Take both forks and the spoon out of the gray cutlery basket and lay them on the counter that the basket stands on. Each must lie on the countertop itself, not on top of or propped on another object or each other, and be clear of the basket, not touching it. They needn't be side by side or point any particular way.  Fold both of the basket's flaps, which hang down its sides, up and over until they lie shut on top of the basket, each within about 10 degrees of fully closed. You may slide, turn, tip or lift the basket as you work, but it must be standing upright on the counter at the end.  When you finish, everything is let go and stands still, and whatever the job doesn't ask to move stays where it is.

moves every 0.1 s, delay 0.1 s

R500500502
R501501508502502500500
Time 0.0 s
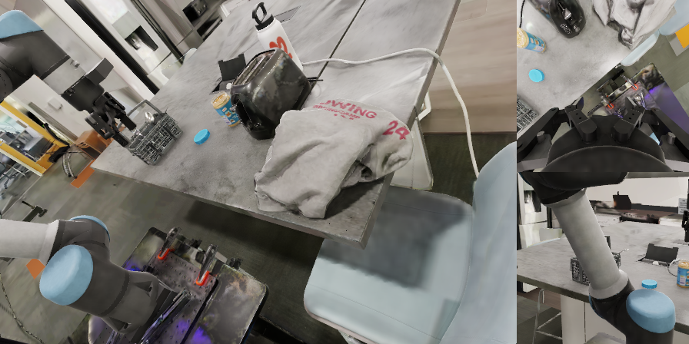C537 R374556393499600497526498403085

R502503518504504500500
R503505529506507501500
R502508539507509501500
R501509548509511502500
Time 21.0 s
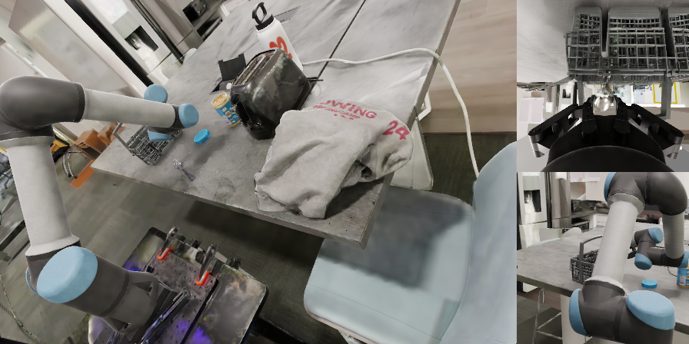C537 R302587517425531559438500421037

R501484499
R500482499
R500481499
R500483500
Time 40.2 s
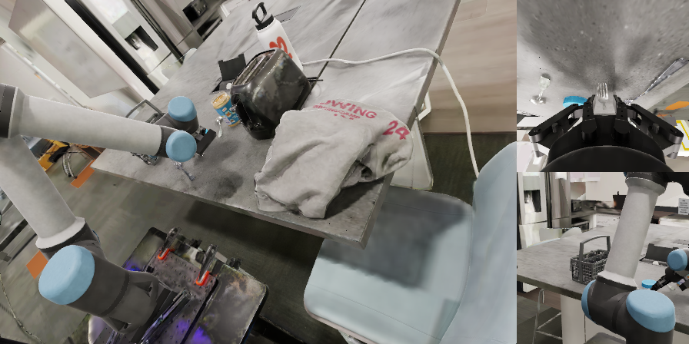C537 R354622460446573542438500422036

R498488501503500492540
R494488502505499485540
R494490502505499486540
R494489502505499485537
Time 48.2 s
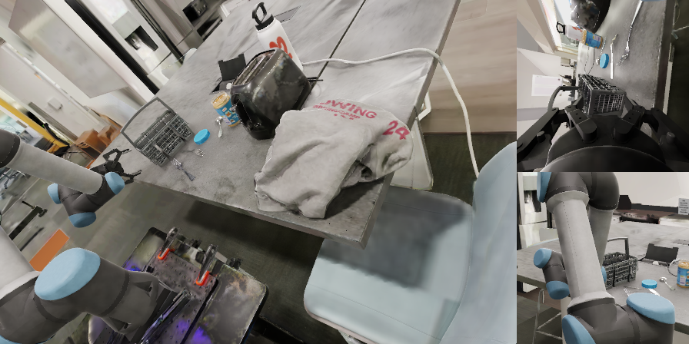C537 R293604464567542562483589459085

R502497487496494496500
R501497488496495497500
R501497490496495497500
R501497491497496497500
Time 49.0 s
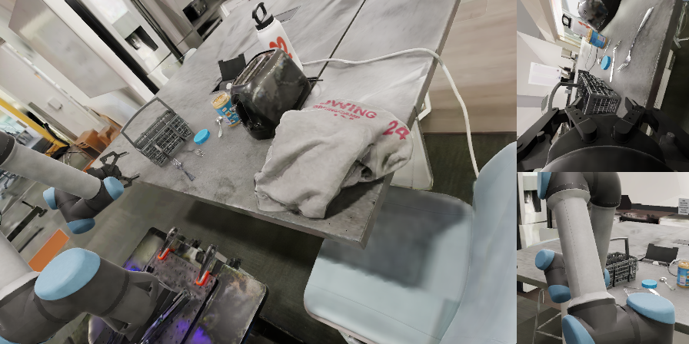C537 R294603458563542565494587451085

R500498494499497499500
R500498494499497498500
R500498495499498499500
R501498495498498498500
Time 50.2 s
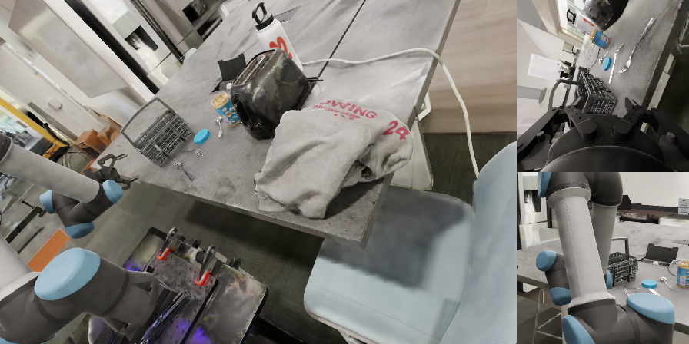C537 R295602454561542567501585447085

R501499496499498499500
R501498496
R500498497499498499500
R500498497
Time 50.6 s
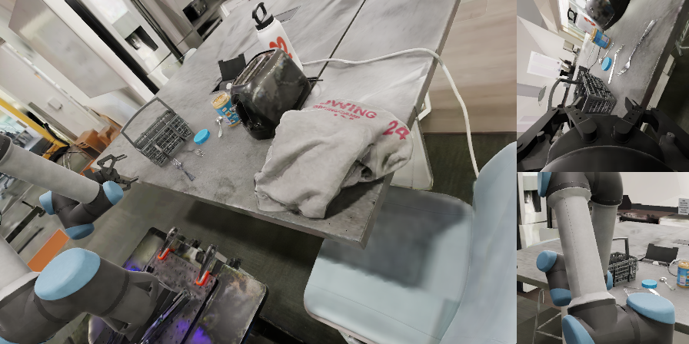C537 R295602453560542568502584446085

R500499497
R500499498
R500498499
R500498499
hold
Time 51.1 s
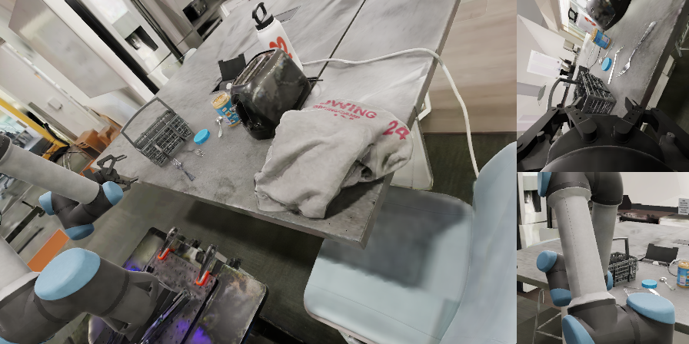C537 R295602452560542568503584445085

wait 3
R501501501500501501500
R504503504501504502500
R508506508503508505500
R512509513506513507500
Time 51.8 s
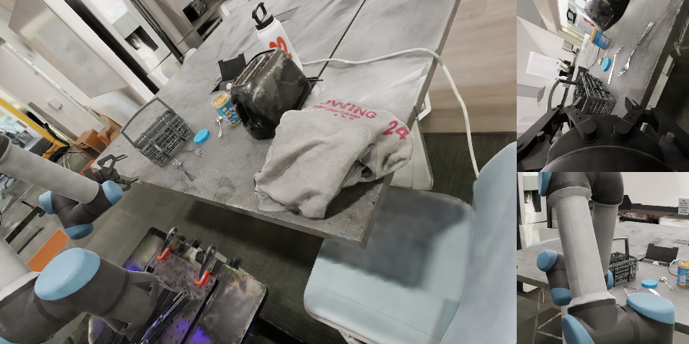C537 R296602453561543567501584446085

R516512516508517509500
R519514518509520509500
R521513518510521509500
R522513518511521508500
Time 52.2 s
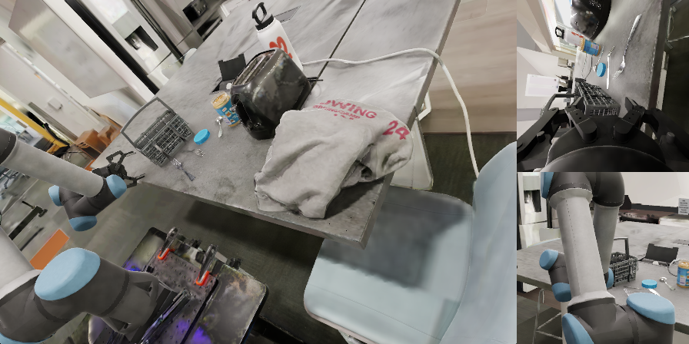C537 R302607459570544556478588458085

R522512517512520507500
R521511516511518506500
R518509513510516505500
R514506510508512503500
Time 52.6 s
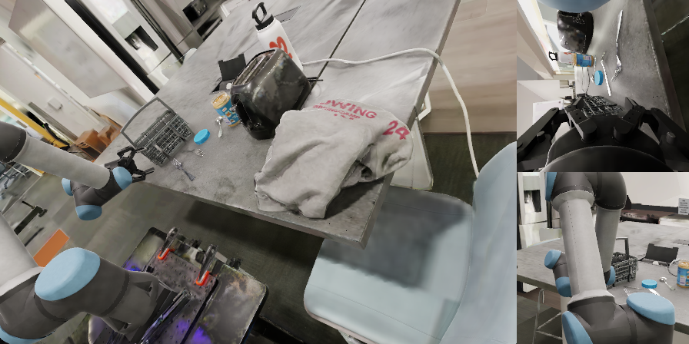C537 R308610464578543546465590475085

R509505507505508501500
R504503504502503500500
R502502502
hold
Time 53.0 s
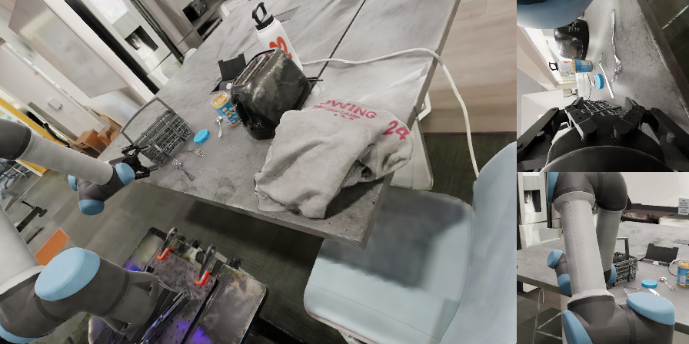C537 R311611466581542542461591484085

R501502500
R501502500
R501502500
hold
hold
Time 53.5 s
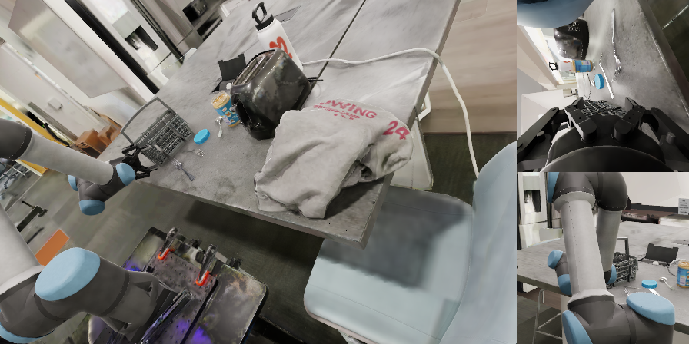C537 R311611466581542542461591484085

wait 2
R500502505502503501500
R500503509503505502500
R498502513503504502500
R496501512
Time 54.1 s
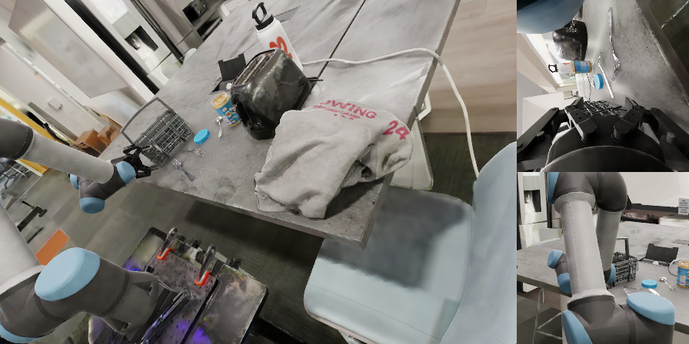C537 R311612468581542540459590487085

R494500511
R493500510
R495498506
R497497503
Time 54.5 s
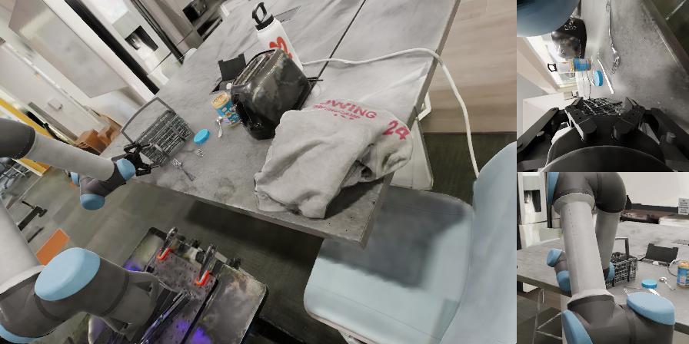C537 R310612471581543539459590488085

R499491500
R499486500
R499487500
R500493499
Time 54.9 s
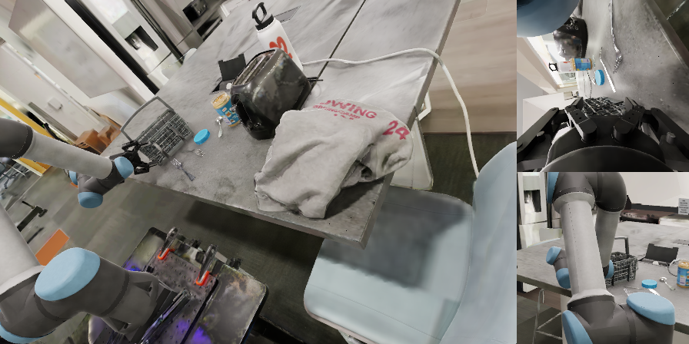C537 R309609472582543539459590487085

R502498497
R504498494
R504498494
R504498494
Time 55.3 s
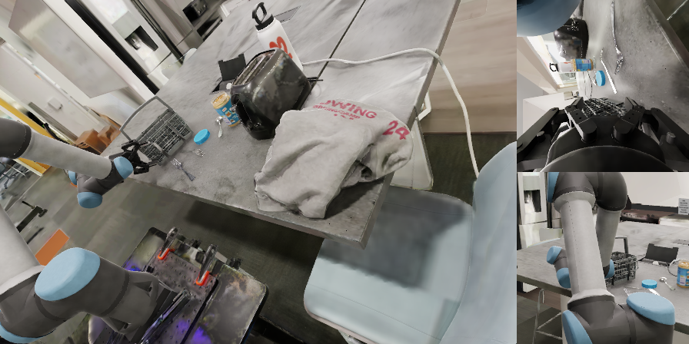C537 R310609471582543539459590487085

R502504497
R501510498
R500509500
R500504501
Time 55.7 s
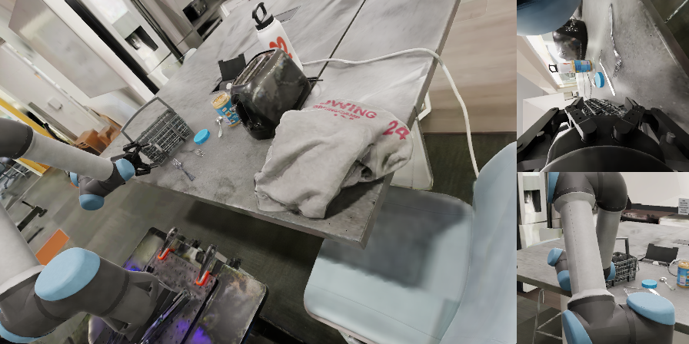C537 R311611470582543539459590488085

R500501502
R497501504505503502500
R495501505510505504500
R495499503511506505500
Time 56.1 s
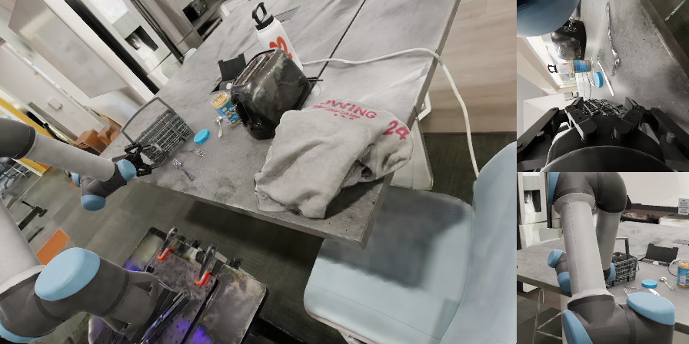C537 R311612470582542539458590491085

R498498500507504504500
R499494499503502502500
R499490500
R502491496507503503500
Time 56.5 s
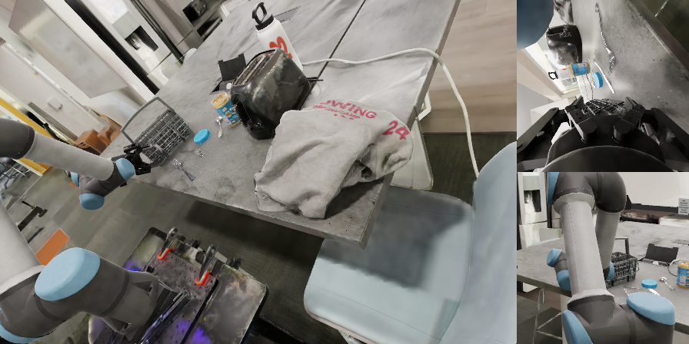C537 R310611471582543539454589501085

R504494491514506506500
R507496488519508509500
R508496488519507509500
R510495489517504508500
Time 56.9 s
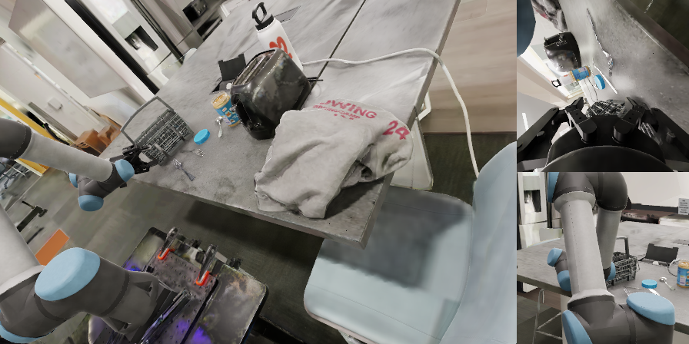C537 R312610468581542540448584517085

R511494490514501507500
R508495494509499505500
R508494496506496504500
R509492496505493503500
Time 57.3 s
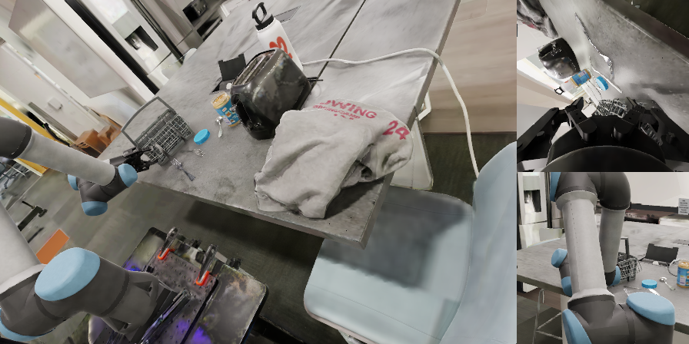C537 R315609465579542545442575531085

R509492496504493503500
R508490497501493501500
R507487499498492499500
R507486498497491498500
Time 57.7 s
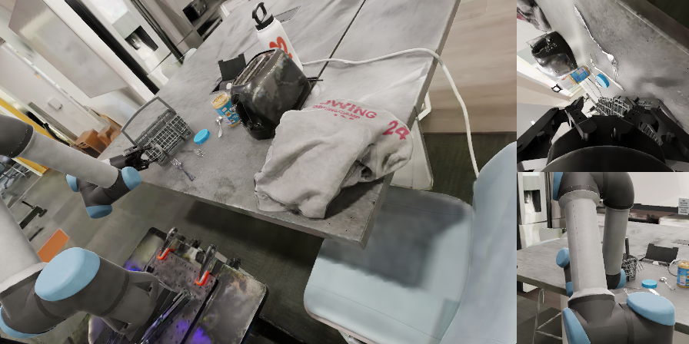C537 R318605464573543554437573527085

R505485500495491496500
R503484500494492494500
R503482501492491493500
R502488499495494496500
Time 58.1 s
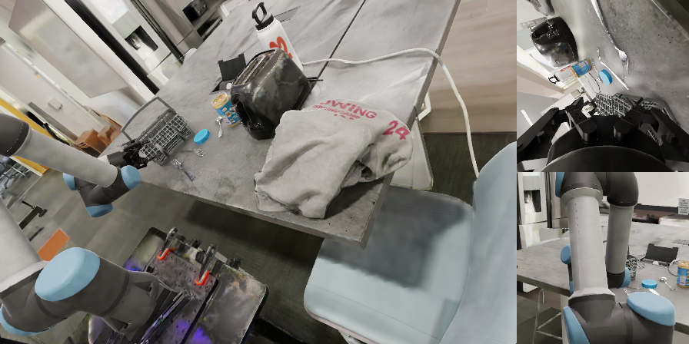C537 R320600464570542558440579515085

R501493499497497498500
R500498499
R500498500
R500498500
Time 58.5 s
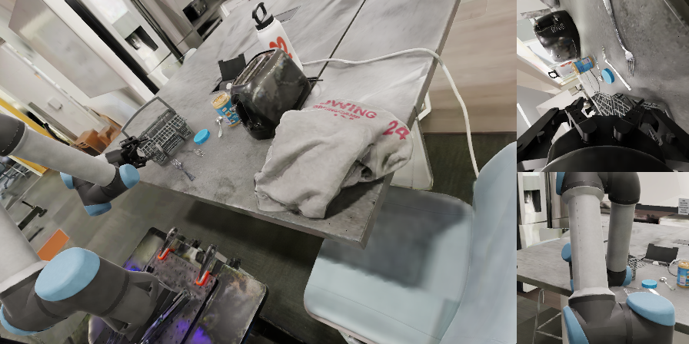C537 R320599464569542559441580511085

R500498500
hold
hold
hold
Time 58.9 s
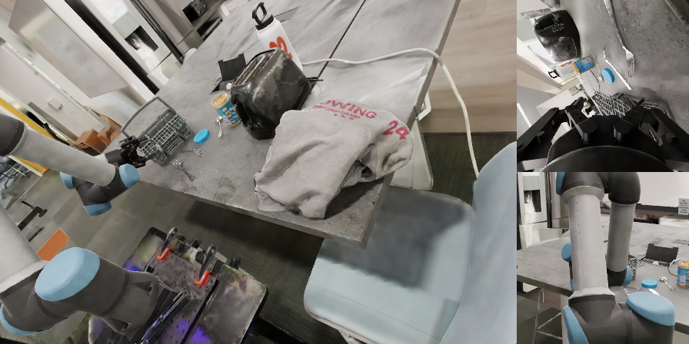C537 R320599464569542559441580511085

hold
R498495502495497496494
R497491504489493491494
R495488505485490487489
R495488505485490487495
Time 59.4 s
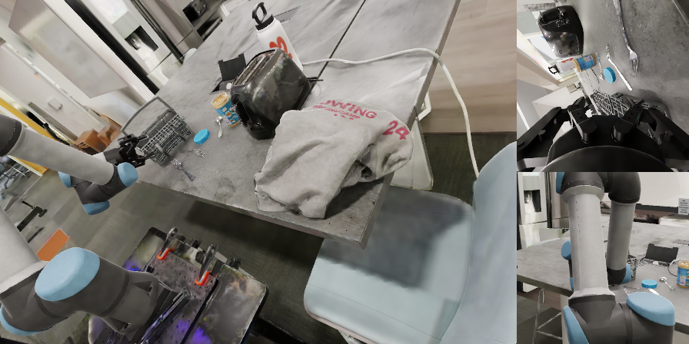C537 R320597465569543559446584502079

R494489506485490487490
R494489507485490487495
R493490507485490487490
R492491506486489488495
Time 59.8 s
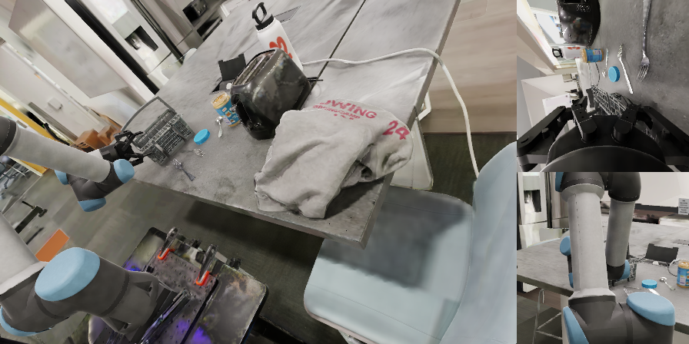C537 R318593467568542560462590479069

R492492506486489488491
R492492506486488487495
R492492507486489487492
R492493507486488487495
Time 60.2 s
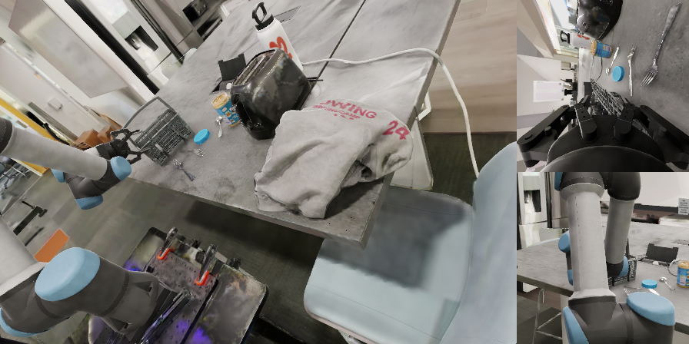C537 R316591468567542561481589459060

R492494507486489487492
R492495507486488487500
R491495507487488487493
R491495507487488487500
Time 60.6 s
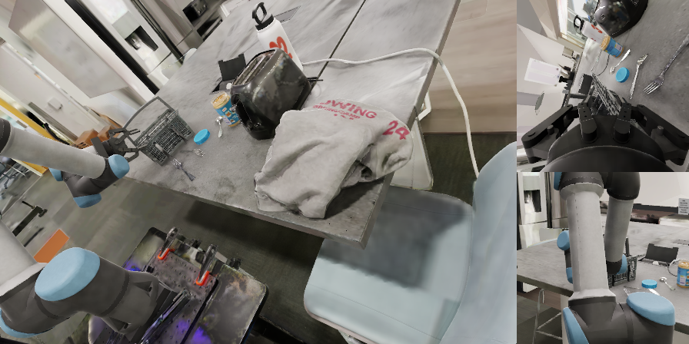C537 R313589471565543563502582443052

R491496506487488487493
R491498506487488487500
R491499506487488487493
R491498507488488486500
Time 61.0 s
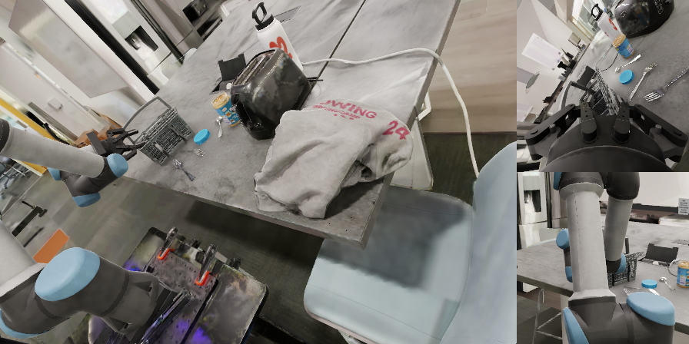C537 R310588473562543566527568432045

R491500506488488486494
R491501506488487486500
R491502506487487487494
R491502506487487486500
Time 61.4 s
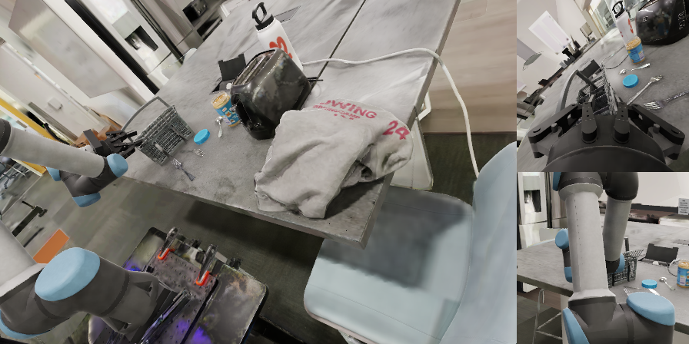C537 R308587474559542569545553429039

R491503506488488486494
R491503506489487486500
R491504507489487486494
R491505507489487486500
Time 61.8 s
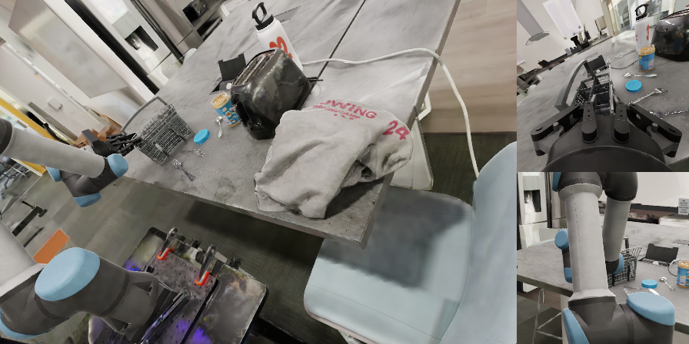C537 R305588476555542572564533431033

R490506507489487485495
R489507507489487486500
R488508509490487487500
R488510509492487488500
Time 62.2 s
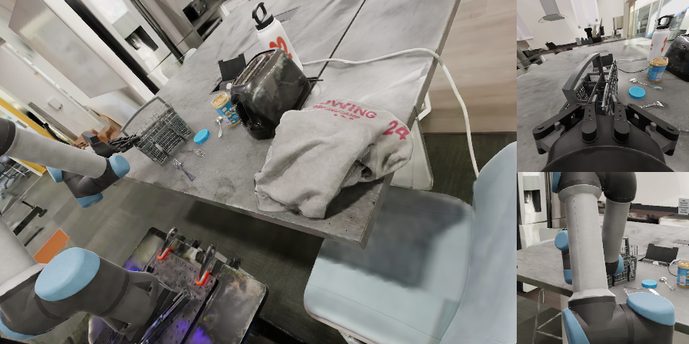C537 R302589478551542575579512439028

R490509508494490491500
R494507504497495495500
R498505502
R503509499500500500513
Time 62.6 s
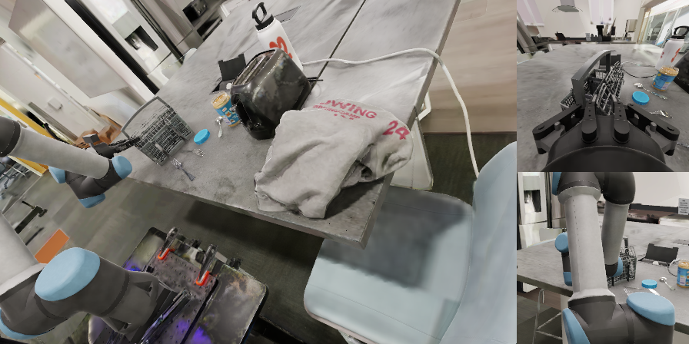C537 R299591480548542577585500447028

R506513498499499500513
R509517497499499500526
R509516497499500500515
R502510494499500500513
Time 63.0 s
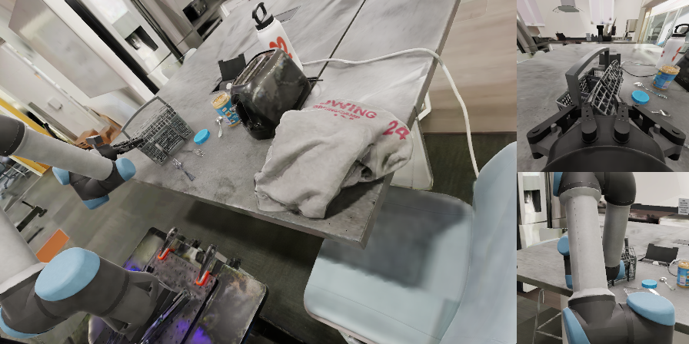C537 R301594480547542578585501448046

R495504491
R490500488495500502500
R490499487491500505500
R490497487489500507500
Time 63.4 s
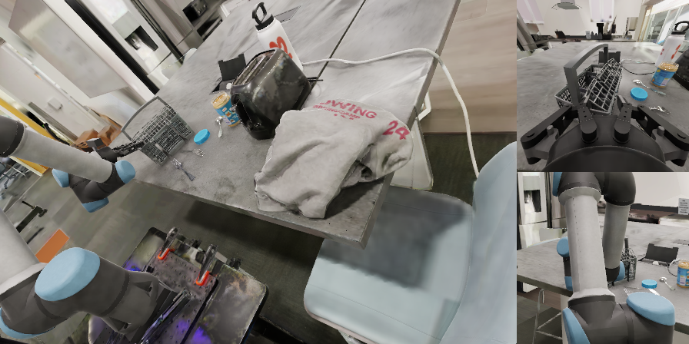C537 R300595477547545576585500448054

R491496488490502507514
R492496488492504506514
R492496489493505505514
R492495490494505504500
